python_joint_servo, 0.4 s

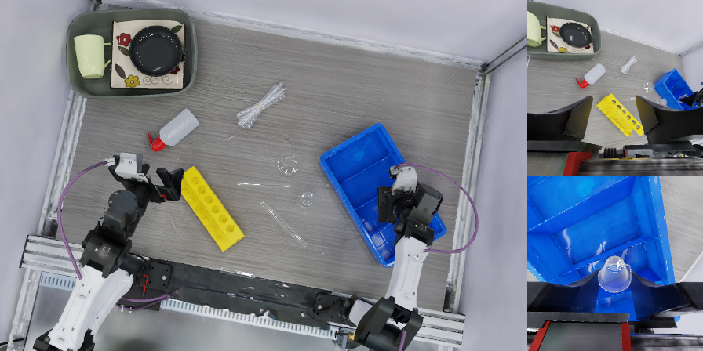R joints -16 85 51 -30 -16 -30, 310 -358 65, 48 16 -86, 31 -95 0, 55. L joints -15 47 55 -34 -5 -24, 271 236 271, 89 -13 -43, 2 -94 33, 86. Camera 147 -22 1526, 12 1 -99, 18 -98 1
right.servo_j([-0.279, 1.483, 0.895, -0.525, -0.280, -0.517])
right.gripper.move(0.055)
left.servo_j([-0.260, 0.814, 0.951, -0.587, -0.096, -0.420])
left.gripper.move(0.086)

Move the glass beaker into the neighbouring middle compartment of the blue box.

right.servo_j([-0.277, 1.427, 1.058, -0.774, -0.276, -0.514])
right.gripper.move(0.014)
